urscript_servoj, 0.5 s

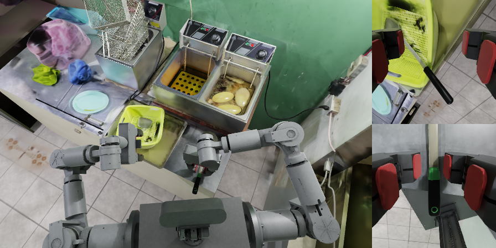R joints 19 105 -13 -80 -68 -76 -67, 316 -72 34, 0 0 -100, -39 -92 0, 49. L joints -2 76 -27 -109 -79 114 4, 448 251 153, 34 -3 -94, -94 8 -34, 106. Camera -14 12 1239, 47 -2 -88, -7 -100 -2
servoj([0.3368, 1.8398, -0.2225, -1.4029, -1.1900, -1.3329, -1.1618]) # right
rq_move(138) # right
servoj([-0.0332, 1.3206, -0.4630, -1.8980, -1.3828, 1.9932, 0.0615]) # left
rq_move(0) # left

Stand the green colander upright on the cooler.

servoj([0.4598, 1.6795, -0.1386, -1.4990, -1.1860, -1.4074, -1.3002]) # right
rq_move(78) # right
